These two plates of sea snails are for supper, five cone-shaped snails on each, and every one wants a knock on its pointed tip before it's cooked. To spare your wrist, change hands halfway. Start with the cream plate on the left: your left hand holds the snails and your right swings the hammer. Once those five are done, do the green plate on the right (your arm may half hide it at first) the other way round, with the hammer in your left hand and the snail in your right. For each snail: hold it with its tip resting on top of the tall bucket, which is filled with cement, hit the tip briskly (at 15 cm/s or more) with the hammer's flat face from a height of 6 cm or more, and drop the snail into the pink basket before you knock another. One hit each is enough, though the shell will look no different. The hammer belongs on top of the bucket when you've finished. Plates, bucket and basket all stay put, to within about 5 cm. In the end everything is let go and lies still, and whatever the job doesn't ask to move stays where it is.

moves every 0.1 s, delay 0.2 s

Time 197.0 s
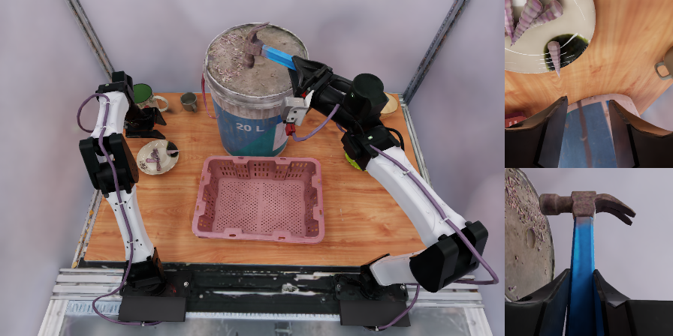C559 R519621389422486561518402501025 L419717416515596522498478597046

R500504503 L500502500
R500507504
R500508504497501499490
R500508504497501499490
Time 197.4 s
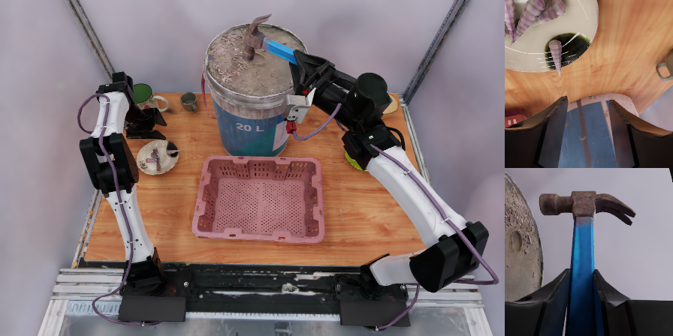C559 R519618389422483560520402497025 L419718416515597521497479598046

R500508504497501499490
R500508504
R500508504
R500507504
R500507503
R499506503
R499505502
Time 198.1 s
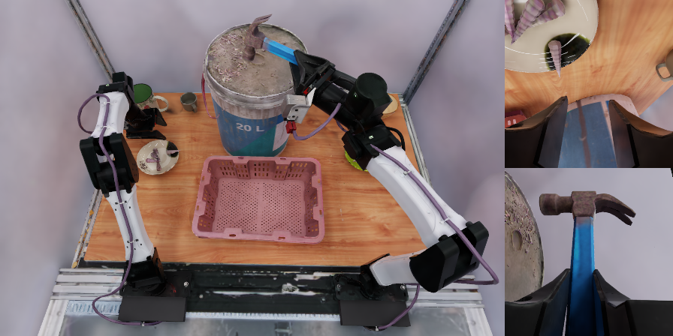C559 R519619389423483561520402498025 L419718416515596521497479598046

R499503502
R499502501
hold
hold
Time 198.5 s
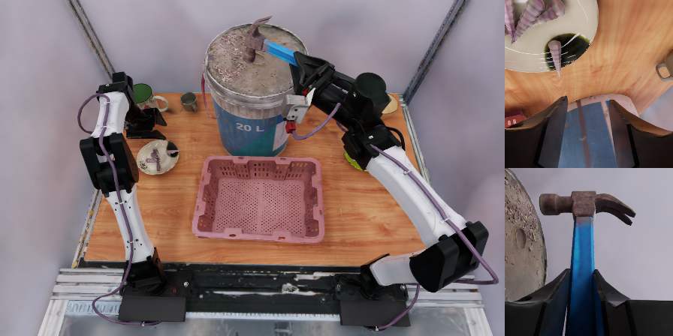C559 R519620390423485562519402500025 L419718416515596521497479598046

hold
hold
L499511494497502500486
L499523488493505500486
L498537481489507500489
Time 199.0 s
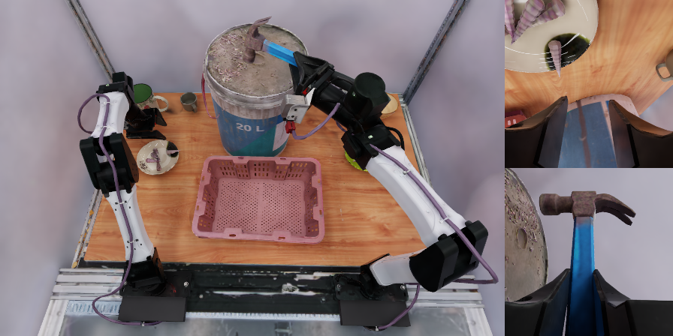C559 R519620390423485562519402500025 L419718416515596521497479598043

L498551474484509500500
L499552476484508499500
L500549478485506499500
L501540482488504499500
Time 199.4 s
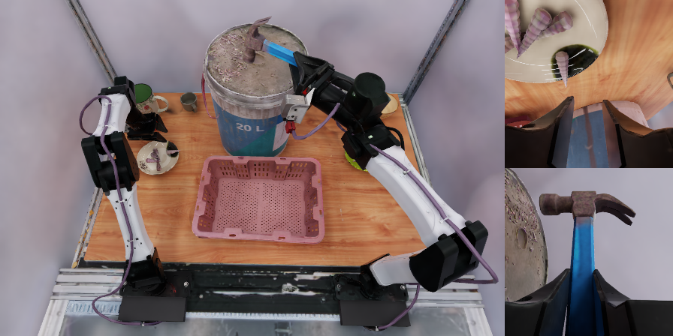C559 R519620390423485562519402500025 L418727414517598513502486599033

L501532486490503499500
L501525488492503500494
L500523489493502500493
L500516492495502500495
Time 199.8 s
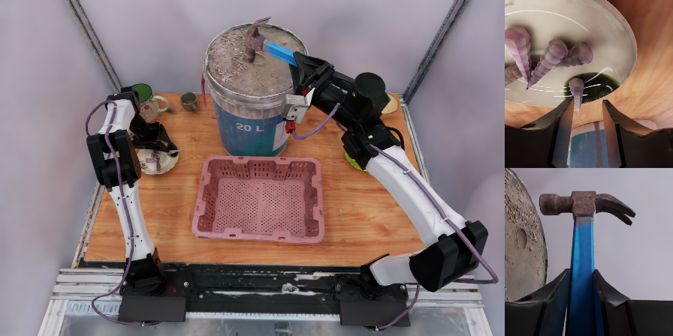C559 R519620390423485562519402500025 L419736411519598505504494600031

L499511493496502501500
L500511493496502501500
L500511493496502501500
L500511493496502501500
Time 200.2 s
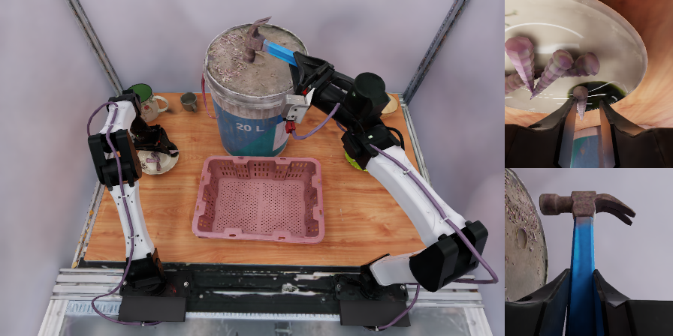C559 R519620390423485562519402500025 L419737411519598503504496600026

L500511493497502501500
L500511494497502501500
L499511494497502501500
L500510494497501501500
L500509495497501501500
L501500498
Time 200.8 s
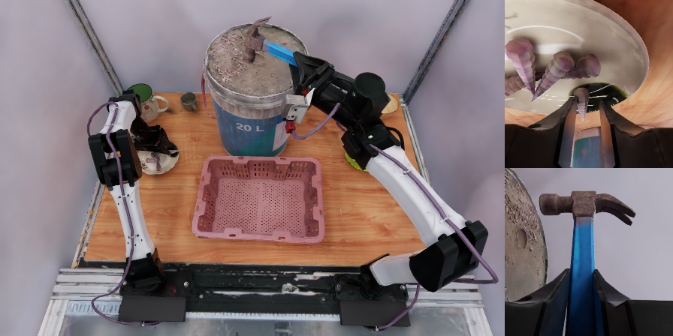C559 R519620390423485562519402500025 L418740410519598500505499600026

L501498498
L501498498
L501498498
L500498498
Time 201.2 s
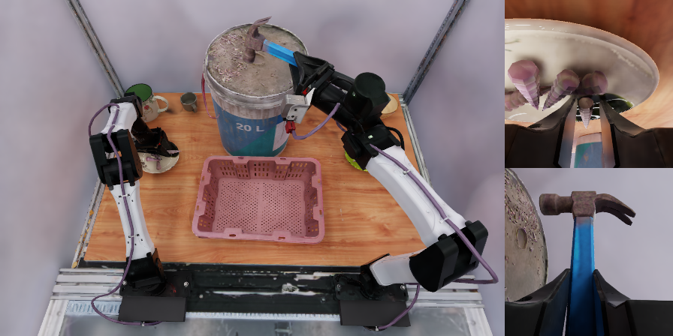C559 R519620390423485562519402499025 L418740409519598500506499600026

L500498498
L500498498
L500499498
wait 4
L500499501500500500474
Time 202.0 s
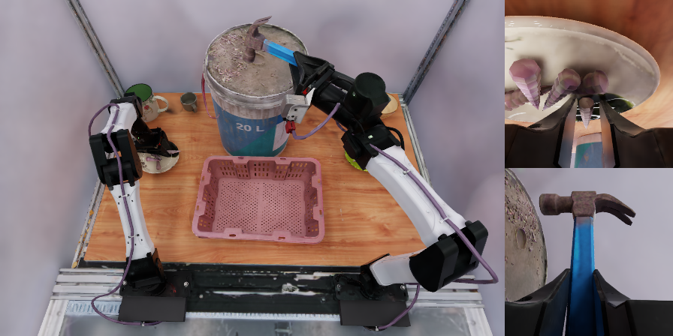C559 R519620390423485562519402499025 L418740409519598500506499600026

L499499501500500500474
L500499501500500500484
L501498501501500499487
L501498501501500499487
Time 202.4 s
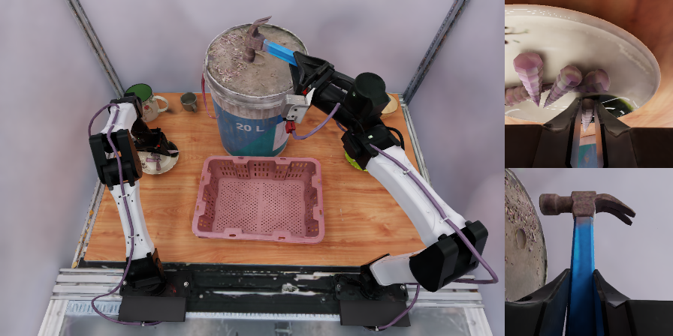C559 R519620390423485561519402500025 L418741409518598500506499600014

L501498501501500499487
L501498501
L502498501
L502498501
L502498501
L501498501
L501498501
hold
L501492500501500500490
L501486501503500500490
L500475501505500501490
L499464503508500502490
L499439514517502504490
L500418523526504505490
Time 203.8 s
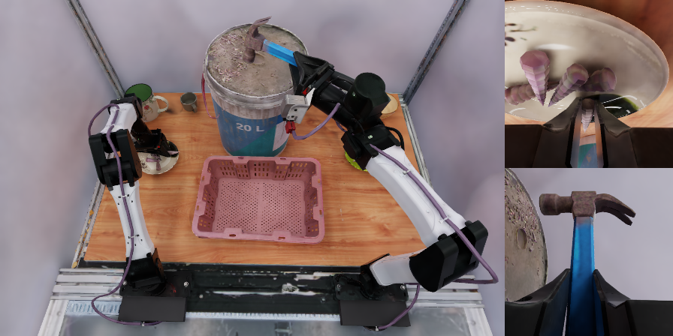C559 R519620390423485561519402500025 L418739407518598500506499600014

L501403531534507507490
L504398536538510508490
L507399537540512509490
L510401536540513509490
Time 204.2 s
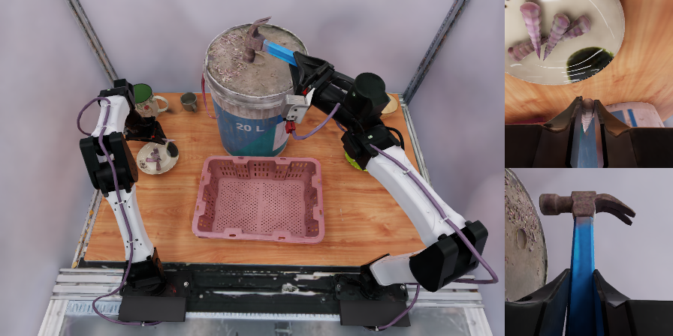C559 R519620390423485561519402500025 L417716412513597522510476597014

L511398532540513509490
L511391528542512509490
L512383523543512510490
L513376518545512511490
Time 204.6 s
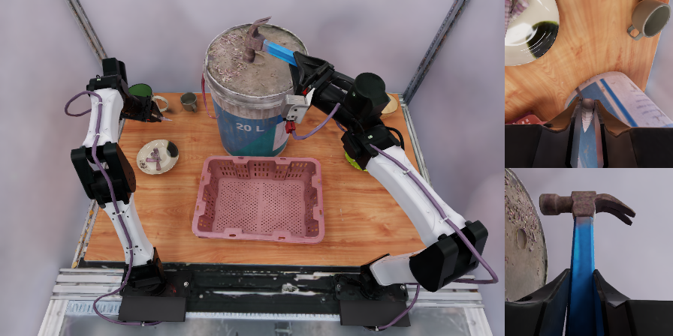C559 R519620390423485561519402500025 L420694418510587548523451584014

L515374511545512512490
L516373506545512512490
L520374499544511512490
L523374495544511512490
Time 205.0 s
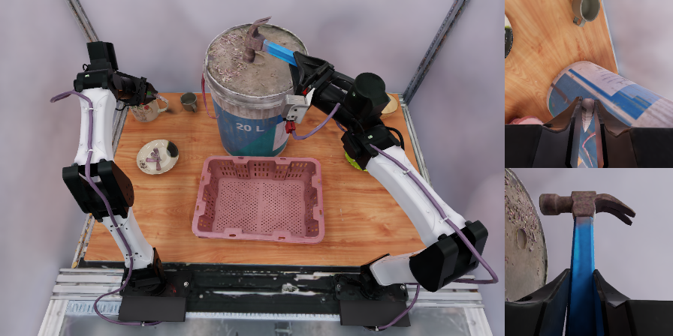C559 R519620390423485561519402500025 L423668419509569572536431562014

L536381491542511512490
L547386489540510511490
L561407494533509508490
L567425499528506506490
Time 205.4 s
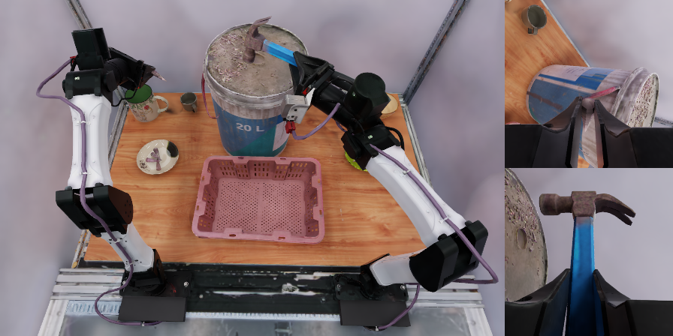C559 R519620390423485561519402500025 L432642416513546588549420535014

L568451505520503503490
L566470508514501501490
L564479508510498500490
L563486510508497498490
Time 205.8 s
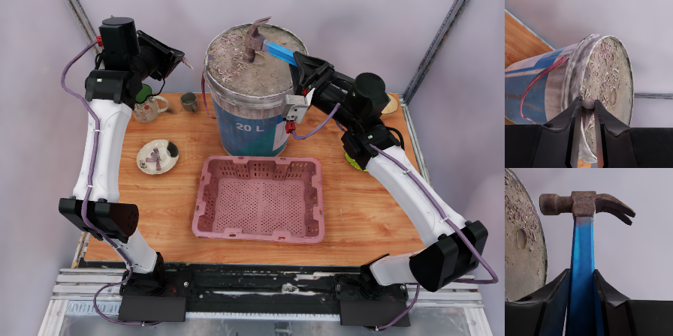C559 R519620390423485561519402500025 L457633413522536591557420518014

L555493511506496498490
L546497509505495498490
L526501510504494498490
L512505512503494498490
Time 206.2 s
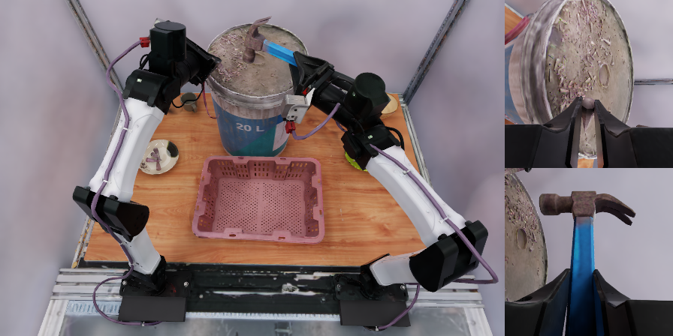C559 R519620390423485561519402500025 L478639412524540589561423518014

L503508513501494498490
L501512514500495498490
L501507513501496498490
L501509513501496498490
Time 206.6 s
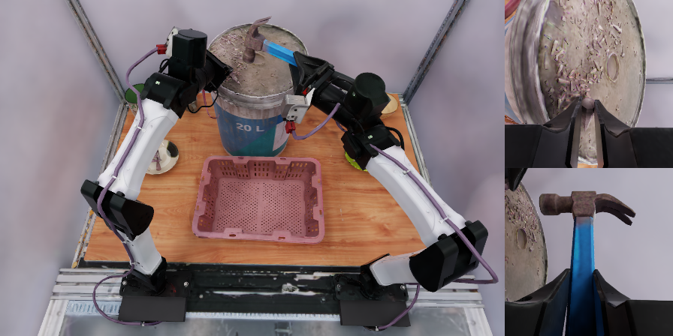C559 R519620390423485561519402500025 L481644412521543588563425522014

L501509511501497499490
L501508510500497500490
L500506508
L499505507
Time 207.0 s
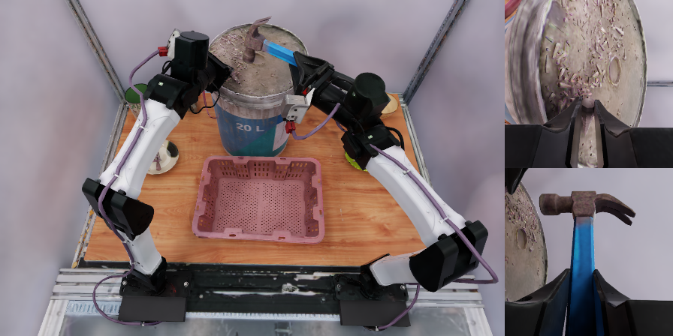C559 R519620390423485561519402500025 L481645413521542588561424522014

L499505507
L498505507
L499505507
L499504506
L499504506
L498502504
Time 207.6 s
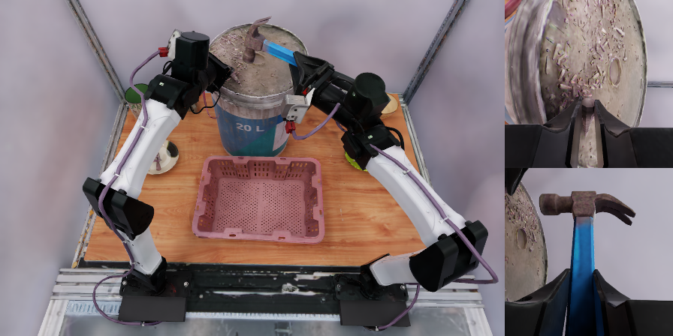C559 R519620390423485561519402500025 L481646414520543588561424523014

L497500502
hold
hold
hold
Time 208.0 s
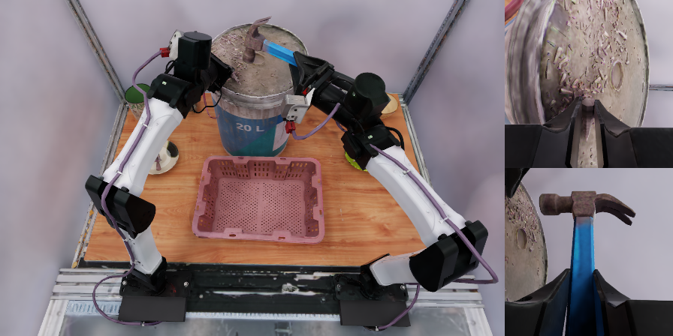C559 R519620390423485561519402500025 L481647415519543588561424524014

hold
R490496501501498501490 L500501499
R481493502501496501490 L500503499
R482492502501496501490 L501503499
R485490501501497501490 L501503499
R492510499498498499490 L500503499
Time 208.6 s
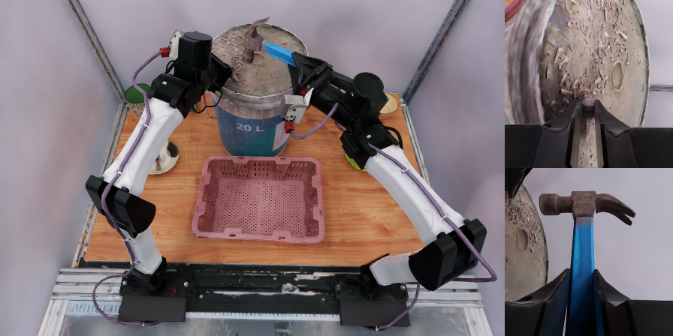C559 R516622391422486560518402501025 L481647415518543589561424524014

R496530500494499497490 L500503500
R494564503487499494490 L500503500
R492593507480499490490 L501503499
R494571504484499492490 L500503499
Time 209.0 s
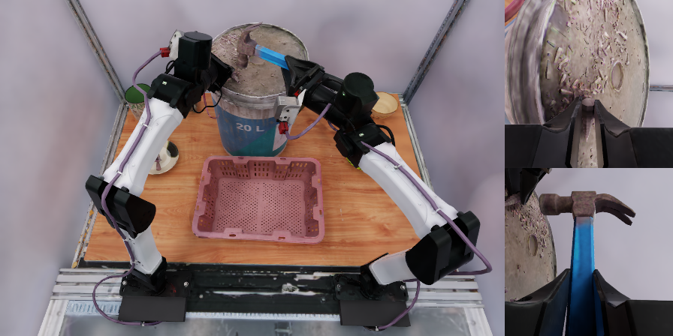C559 R514630393421491560516401506025 L481647415518543589561424524014

R495546501488499494490 L501503499
R496508496494498497490 L500503499
R499472492501498501490 L501503499
R510453488504500501490 L501485499503501498490
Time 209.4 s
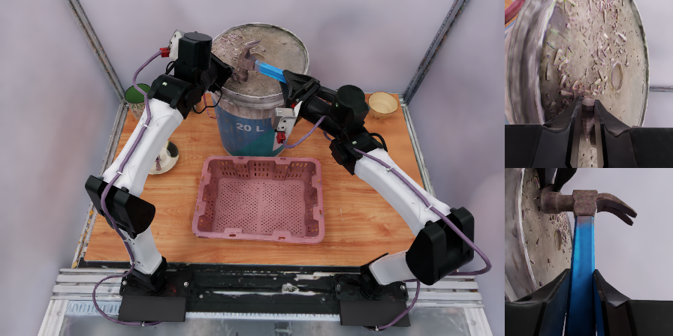C559 R515636393421492561516401507025 L481646415518542589561424523014

R521436484508502502490 L501467499507501496490
R520444485508502502490 L494444486512505499490
R517457485507502502490 L488421472517509502490
R511472488505501501490 L478409450522515509490
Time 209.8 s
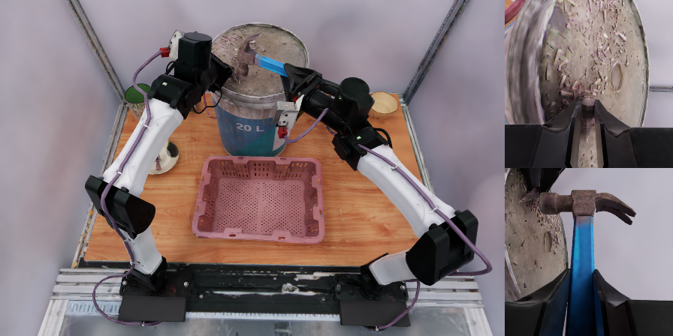C559 R516627392422490561516401505025 L481646415518542589563425523014

R505483491503500500490 L470402430525521514490
R504487494 L479430417522528522490
R504486494 L493464415518534530490
R504485494503500500490 L517516433508534532490
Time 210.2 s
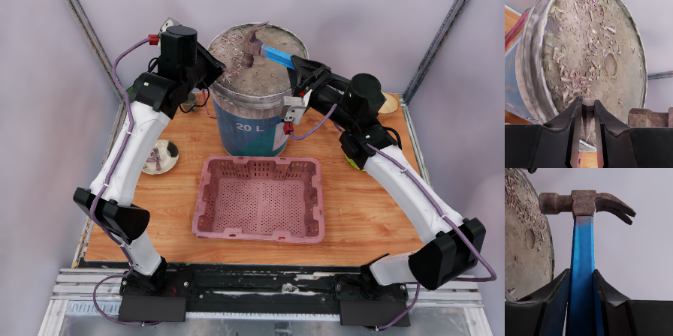C559 R518624391422488562517402503025 L473631402524535590576435505014

R504484494504500501490 L534556455500532533490
R504487495503500501490 L543575470495530530490
R503492496 L541576474495527527490
R501496499 L534562471499525523490
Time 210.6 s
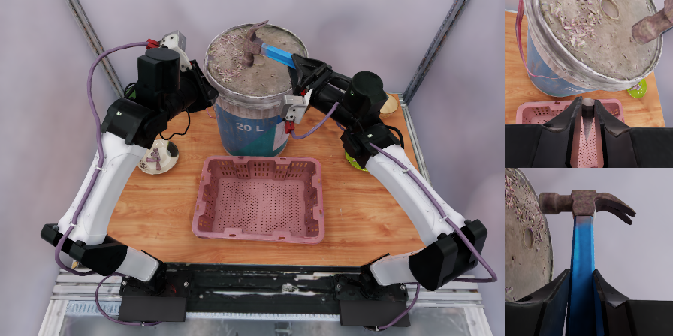C559 R519621390422487561517401502025 L478646383536549580592465480014

L530554469501524520490
R499504502 L525552469503523517490
R499504502 L520549471505521514490
R499504502 L516546481508516507490
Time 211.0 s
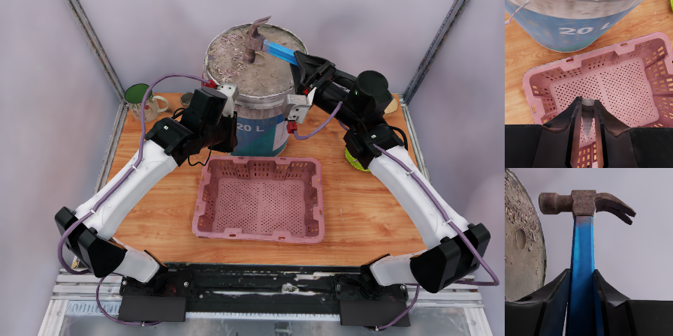C559 R519619389422486561518402500025 L486678371536572560590490458014

R499504502 L515544491510512502490
R499504502 L515530503511507495490
R499504502 L517515512512503490490
R499504502 L521490517513501486490
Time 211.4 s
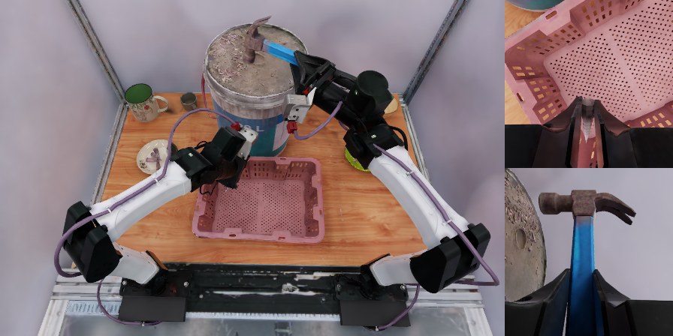C559 R519619389422486561518402500025 L484704360530581550582504444014

R499504502 L523475519513500485490
R499504502 L522467518512499486519
R499504502 L520467515510499487519
R499504502 L517469512509499488517
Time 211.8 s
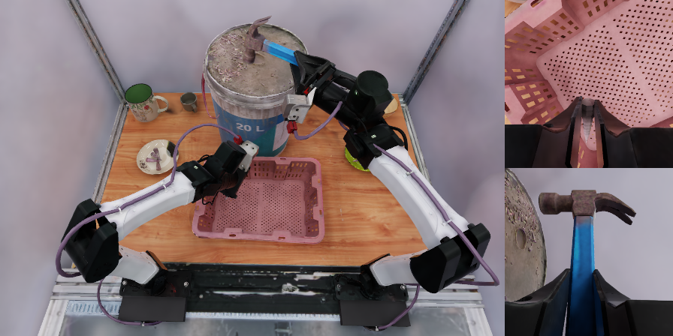C559 R519619389422486561518402500025 L485710362532579552582505442014

R499504502 L517470511508499488500
R499504502 L516472510507500489500
R499504502 L513478508505500491500
R499504502 L510484506503500493500
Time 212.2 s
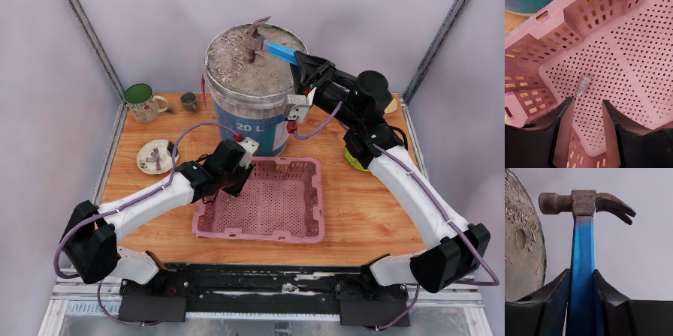C559 R519619389422486561518402500025 L486706363535575556582504443032

R499504502 L492489510500497496500
R499503502 L473492515498493499500
R499504502 L445494520496488502500
R499503502 L421497524494484505500
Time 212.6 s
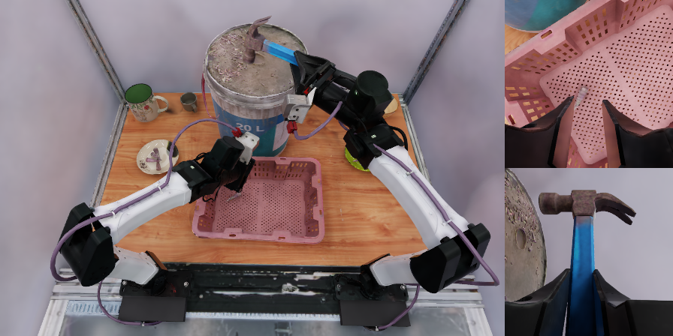C559 R519619389422486561518402500025 L487702366539571559583501444032

R500502501 L409502524490483507500
L408506522488483508500
L414513526486484507515
L419520530484484506515
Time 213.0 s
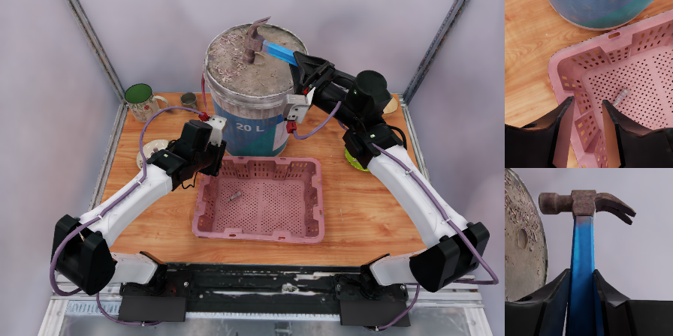C559 R519620389422487561517402501025 L461697378523572566594501466032

L426533536482485505511
L430540540481485503500
L435545540483486501500
L436547540485487500500
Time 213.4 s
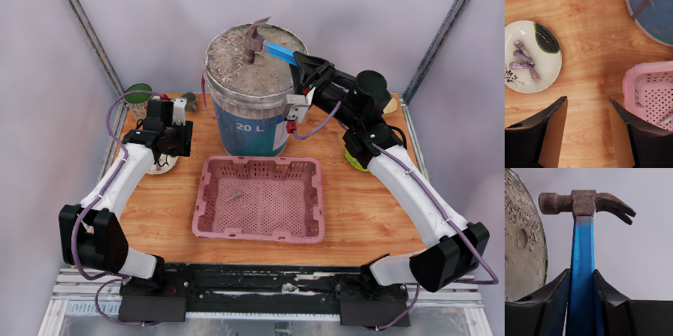C559 R519620389422487561517402501025 L436701393505578562599502488047

L437550534486488499500
L438550531488488498500
L449543521490491498500
L460536513492494498500
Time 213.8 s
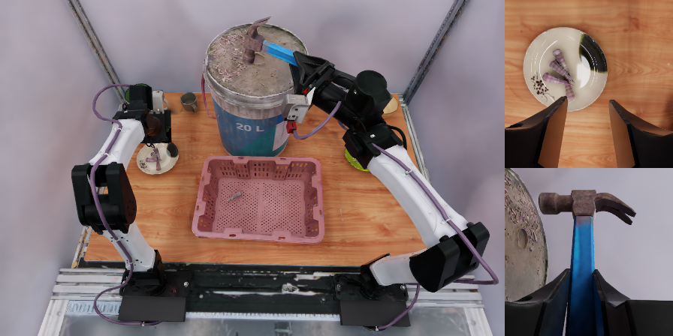C559 R519620389422487561517402501025 L416713407495585553600502506047

L478523504494498499500
L491514500496501499500
L497510497496502499500
L498510496496502499500
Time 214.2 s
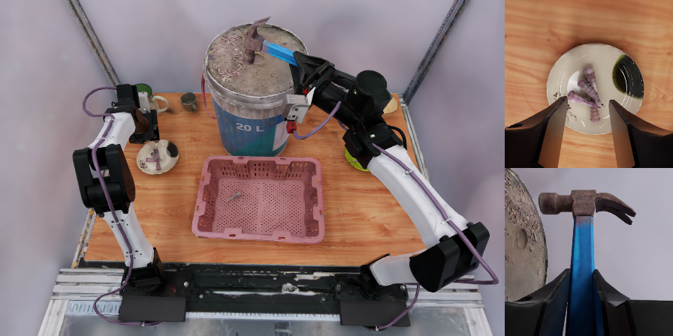C559 R519620389422487561517402501025 L406720411492587549599501513047

L498511495496502499500
L498511494496502499500
L498512494496502499500
L498510494496501499500
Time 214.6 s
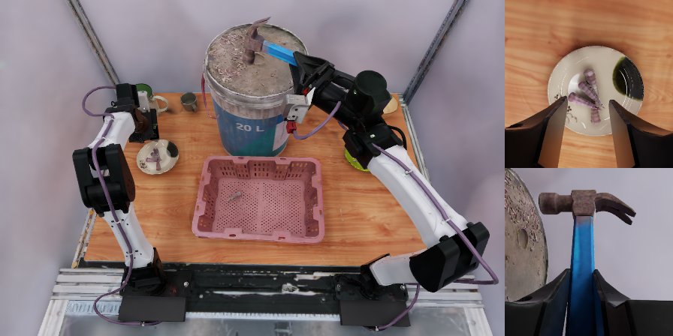C559 R519620389422487561517402501025 L407720411493587550599501512047

L499508495497501499500
L500505495
L501502496
L501501496
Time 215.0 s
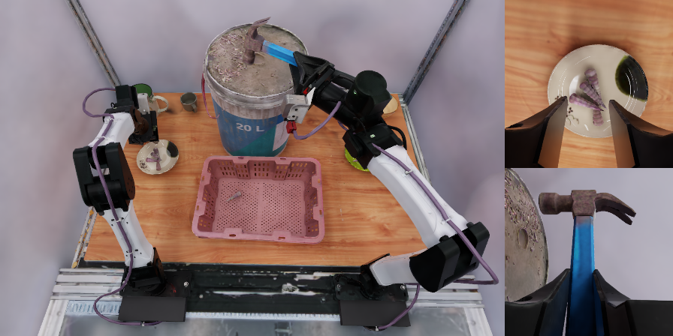C559 R519620389422487561517402501025 L406722411494587548599501511047

L501501496
L501501497
L500501498
hold
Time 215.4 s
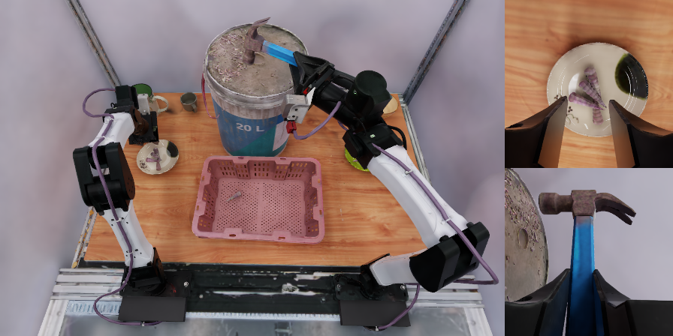C559 R519620389422487561517402501025 L406722410494588547599501511047

hold
L499513508497501500486
L499526517495503500486
L499537518493503500489
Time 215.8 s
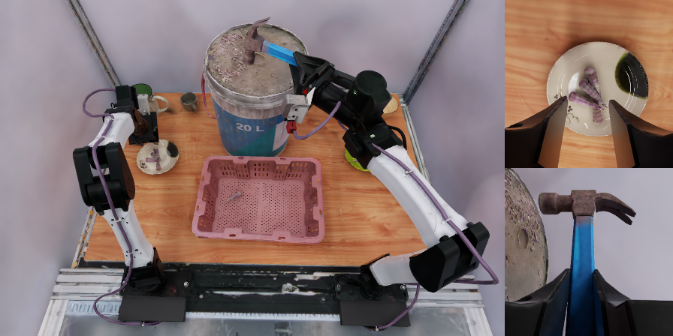C559 R519620389422487561517402501025 L406723410494588547599501511044

L500541515492503499500
L501531507494502499500
L501519507497501500500
L501510508499501500500
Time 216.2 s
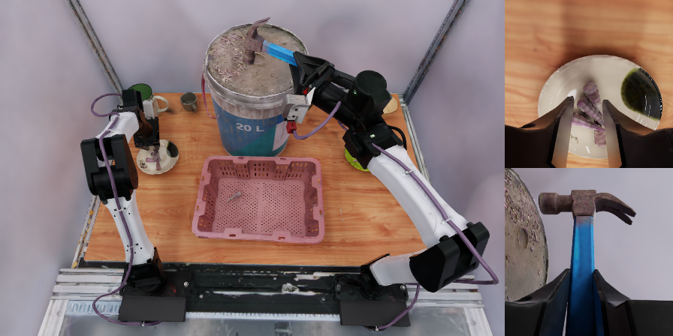C559 R519620389422487561517402501025 L406737413496593537600500509033

L501507509
L500505509
L501505506
L501505506
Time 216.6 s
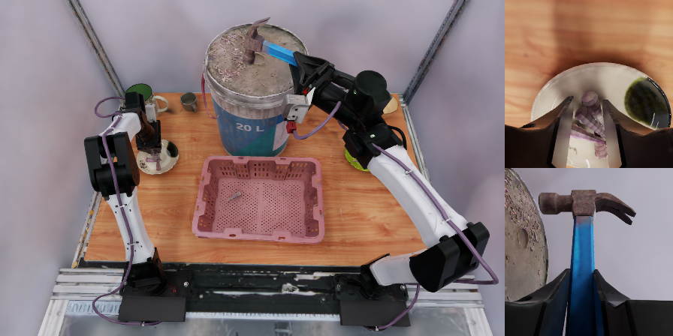C559 R519620389422487561517402501025 L406739413497593536600500509033

L501505506
L501505506
L501505506
L501505506
L501505504
L501505502
L500505500
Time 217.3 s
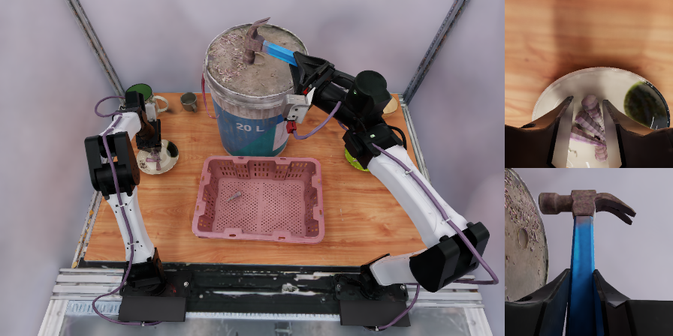C559 R519620389422487561517402501025 L405739415497593537600500508033

L500504500
L500504500
L500504500
L499504500
L499504500
L499504500
L500504500
L500504499
L499503500499500500468
L499501499500500500468
L499501498499499501479
